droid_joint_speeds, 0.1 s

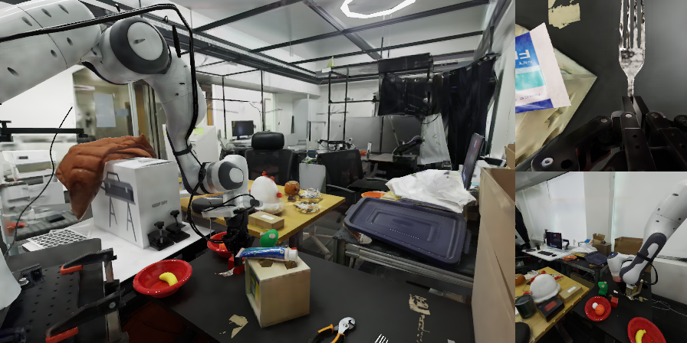R joints 17 55 -5 -100 -17 141 10, 557 79 80, -17 -30 -94, -31 92 -24, 7. Camera 205 -571 519, 55 82 -19, 83 -56 -2

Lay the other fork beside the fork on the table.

[0.10, -0.38, -0.05, -0.26, 0.18, 0.02, 0.58, 1.00]
